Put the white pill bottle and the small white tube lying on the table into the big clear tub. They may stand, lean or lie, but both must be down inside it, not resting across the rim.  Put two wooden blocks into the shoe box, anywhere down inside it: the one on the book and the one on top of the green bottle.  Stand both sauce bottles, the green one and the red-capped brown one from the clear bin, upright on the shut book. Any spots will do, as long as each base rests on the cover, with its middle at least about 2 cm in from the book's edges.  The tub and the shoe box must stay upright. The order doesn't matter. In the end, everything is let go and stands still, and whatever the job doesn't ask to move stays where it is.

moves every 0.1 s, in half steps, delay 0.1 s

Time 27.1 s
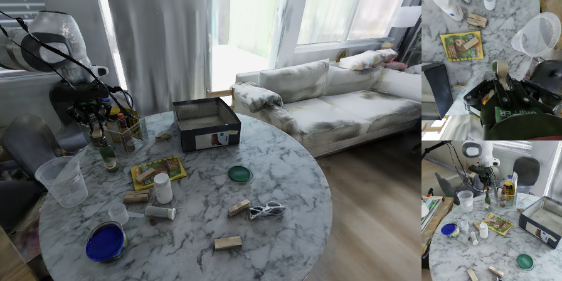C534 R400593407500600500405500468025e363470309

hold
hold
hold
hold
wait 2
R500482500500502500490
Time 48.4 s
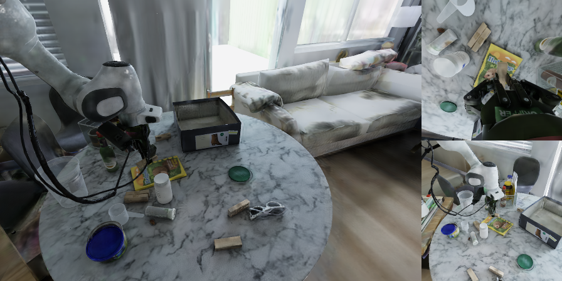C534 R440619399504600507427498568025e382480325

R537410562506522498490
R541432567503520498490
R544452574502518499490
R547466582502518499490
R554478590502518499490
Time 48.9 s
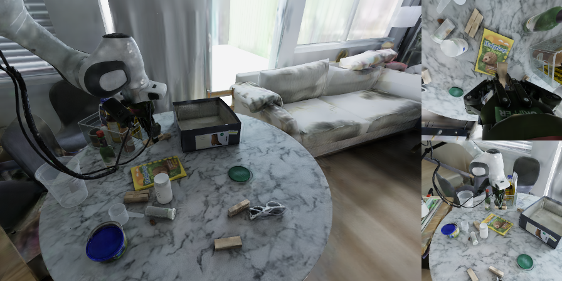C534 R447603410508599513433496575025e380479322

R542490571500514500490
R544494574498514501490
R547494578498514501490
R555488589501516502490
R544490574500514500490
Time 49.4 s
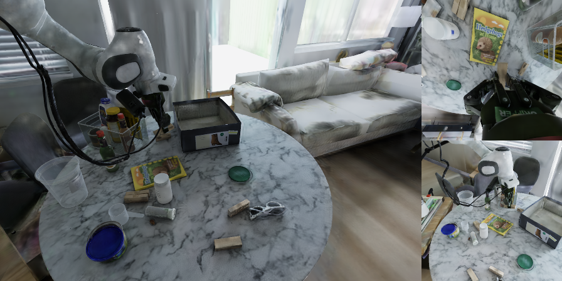C534 R455601422510598516438494578025e384484328

R545492576500514500490
R546492580500514500490
R551490590501514502490
R543492573498512501490
R545492576500512500490
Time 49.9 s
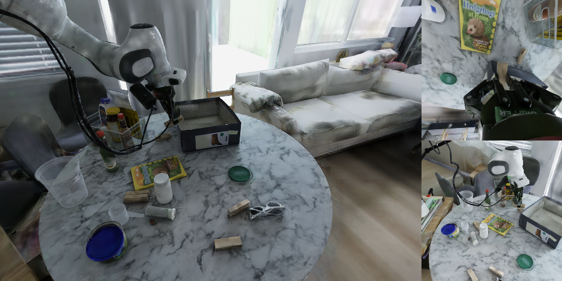C534 R463599435512597519443491582025e388491335

R547492582500514500490
R552490591503516500490
R540492572500512500490
R541494574500512500490
R543494576500512500490
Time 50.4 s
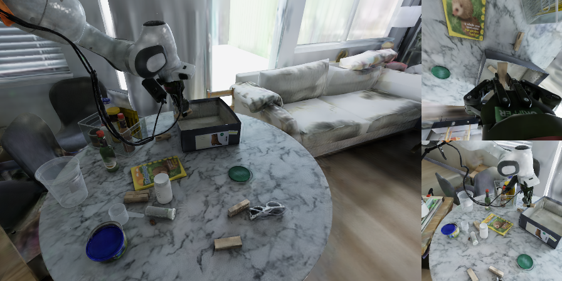C534 R471598447514596523447488584025e393500342

R540492572500512500490
R539498571500512500490
R534504565500512500490
R529506558500512500490
R522514546500512500490
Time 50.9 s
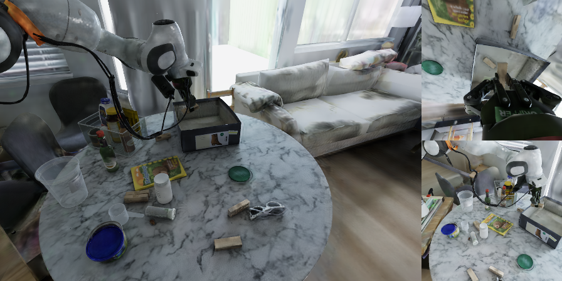C534 R477597458515596525451486586025e397511347

R515518536500510500490
R509518526499510498490
R506516521497508500490
R503510518497508500490
R502510516499508498490
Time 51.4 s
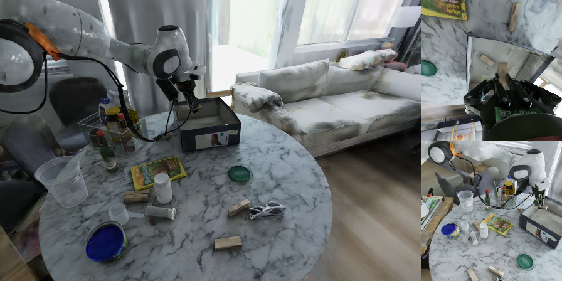C534 R480601462516595526454484587025e399519350

R500512513499508498490
R498512511499506498490
R498506511499506498490
R498502511
R500498513
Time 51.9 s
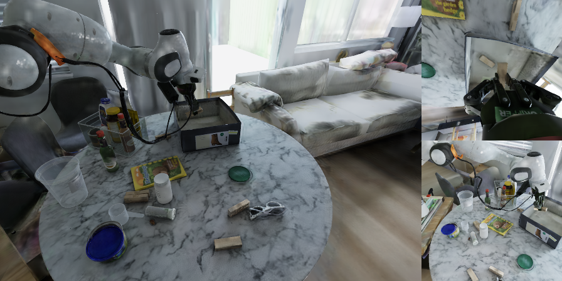C534 R480604462516595526455484588025e399521351

R501496512
R501494512
R500496510
R497496510
R498500507
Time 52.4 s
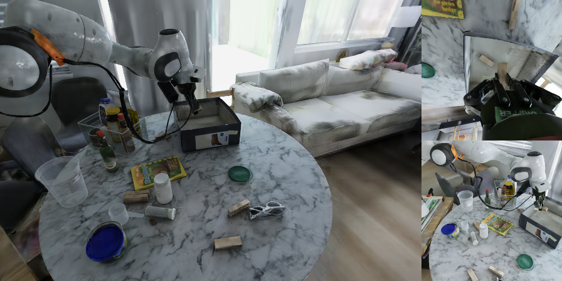C534 R481603463517595526456484588025e399521351

hold
hold
R501500494
R500498493
R499498496
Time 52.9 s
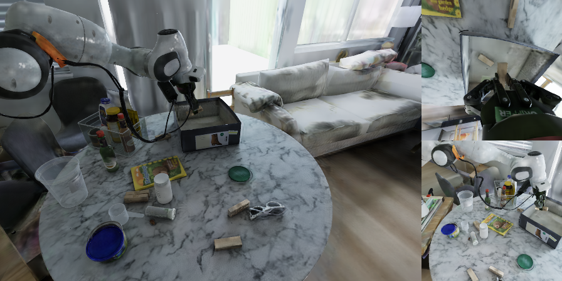C534 R481603464518595525457485589025e398523352

R498498497
hold
hold
R499514498
R499528498
R499552498
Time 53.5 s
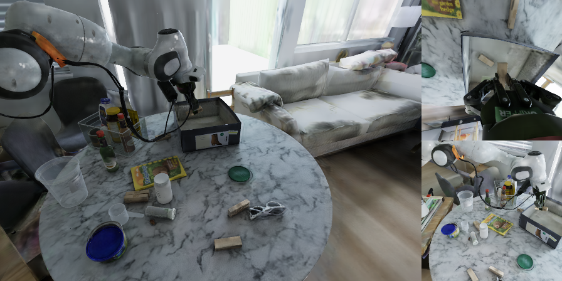C534 R480604464518595525457485589025e398523353

R500570500
R501586502
R505590506
R504572509506500498490
R506560511506500498490
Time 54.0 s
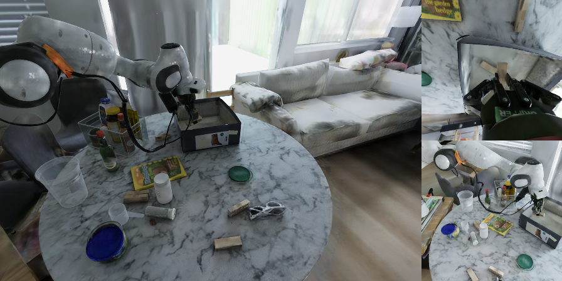C534 R480617462516596522457487589025e399528354

R507548512506500498490
R507540515508500497490
R507532515508500497490
R508528514508500497490
R507524515508500497490
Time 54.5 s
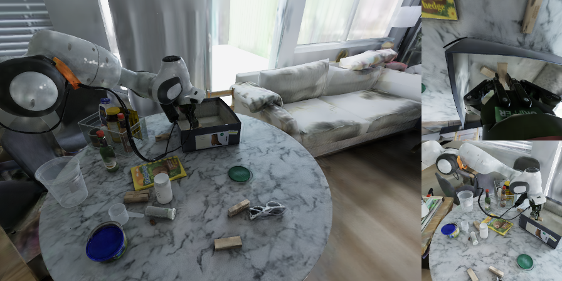C534 R479626462517596522457487589025e400533355

R507522515508500497490
R505522514506500498490
R505518514506500498490
R505518514506500498490
R507518512506500498490
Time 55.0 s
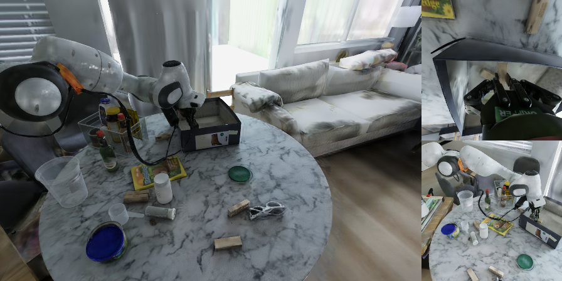C534 R479630462517596522457487589025e400536355

R507514512508500497490
R507510512508500497490
R507504512508500497490
R507502512506500498514
R506500511506500498514
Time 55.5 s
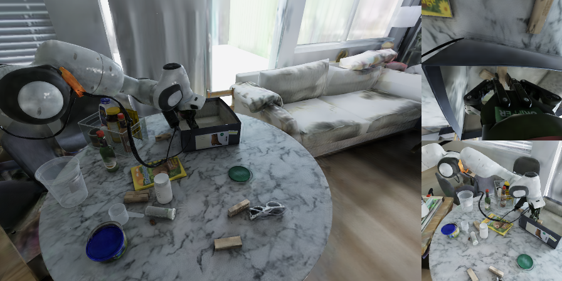C534 R480632462517596522457487589025e400537355

R506502511506500498514
R504502509506500498506
R504504505
hold
hold
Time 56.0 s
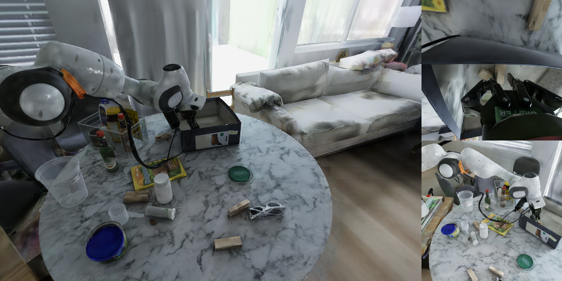C534 R480632464518595525457485589039e401538355

hold
hold
hold
hold
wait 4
R499480496
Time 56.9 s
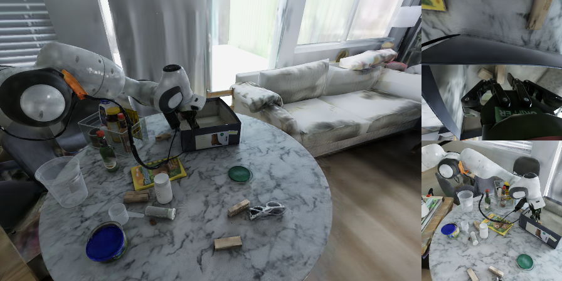C534 R481632464518595525457485589038e401538355

R501464494
R501434494
R498410491
R493386485495498504500
R487372477492498506500
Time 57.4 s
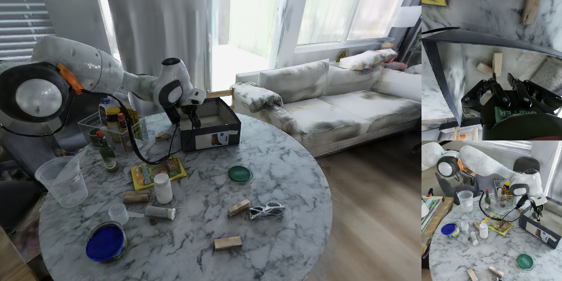C534 R482624466520594528456483588038e400534354

R482374461486494508506
R477382447484492509506
R472408423483490511509
R467428407483488511500
R462458391483488511507
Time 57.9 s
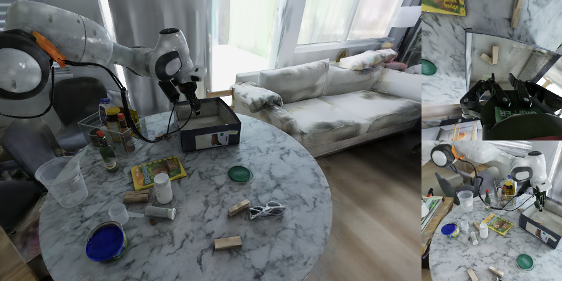C534 R482602462518595524454486588047e399521351

R456478380483488511500
R453490382483490511500
R450498382487490510500
R451502384489490508500
R455504381490490507500
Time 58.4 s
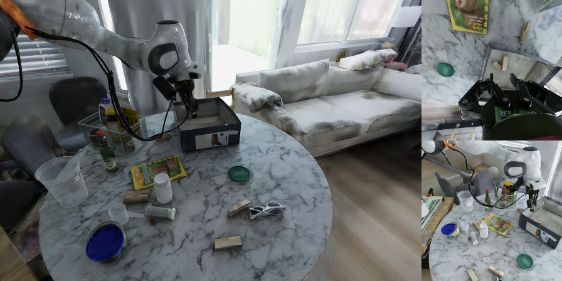C534 R478599445513598517450492586052e396506344

R462502403494492505500
R463500402494492505508
R464500399494492505508
R463500392494492505506
R471498409495494504500
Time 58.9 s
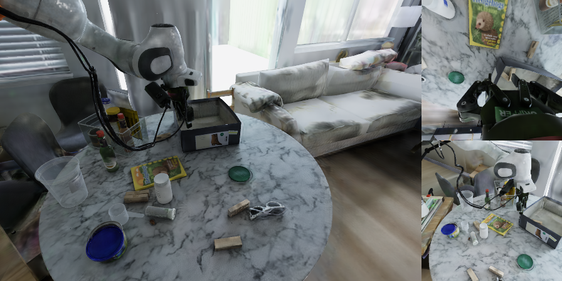C534 R473601429509599512447495585060e393495337

R471496409497494502500
R470498405497492502500
R468500396495492504500
R473498412498494504500
R474496409498494504508
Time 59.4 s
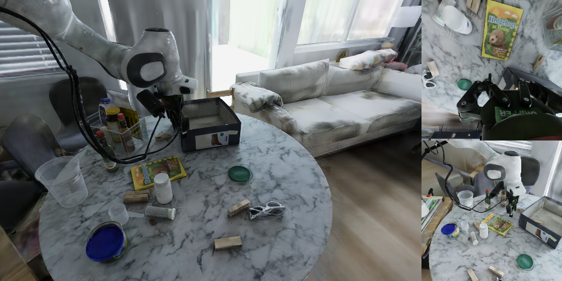C534 R470603414507599508444497583060e390488330

R472496408498494504508
R469498400495492504506
R474496417497494502500
R476494415497494502500
R476496410497494502500
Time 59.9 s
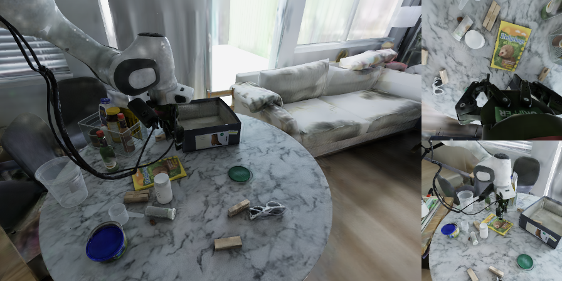C534 R465604399504600505441498581068e387482323

R476498400497494502500
R477498397497494502506
R480496405497494502506
R483492418497494502505
R488490438
